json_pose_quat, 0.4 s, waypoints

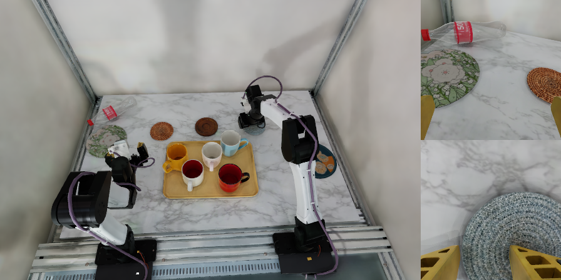R 529 -182 19, 34 9 -94, 22 -97 -1, 40. L 363 333 103, 96 20 -21, 22 -97 10, 93. Camera -166 36 897, 57 -4 -82, -5 -100 1
{"right": {"position": [0.529, -0.182, 0.019], "rotation": [0.027, -0.978, -0.110, -0.175], "gripper": 0.040}, "left": {"position": [0.363, 0.333, 0.103], "rotation": [0.032, -0.770, -0.119, -0.627], "gripper": 0.093}}

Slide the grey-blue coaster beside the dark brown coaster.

{"right": {"position": [0.521, -0.195, 0.070], "rotation": [0.023, -0.980, -0.094, -0.172]}, "left": {"position": [0.363, 0.333, 0.104]}}
